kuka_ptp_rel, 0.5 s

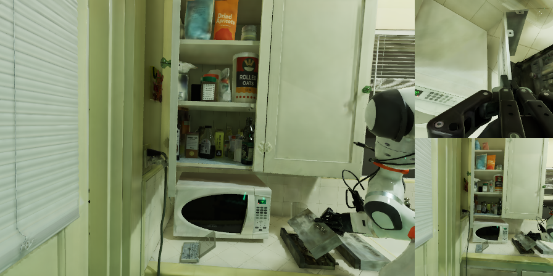R joints -30 9 -19 -139 108 121 94, 501 -315 152, 93 15 -35, -22 -54 -82, 3. Camera -94 486 553, 92 -39 -6, -39 -92 4

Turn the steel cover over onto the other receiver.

PTP_REL {A1 -0.14, A2 0.19, A3 -0.08, A4 0.17, A5 -0.42, A6 -0.41, A7 -0.08}
GRIP(0.0)
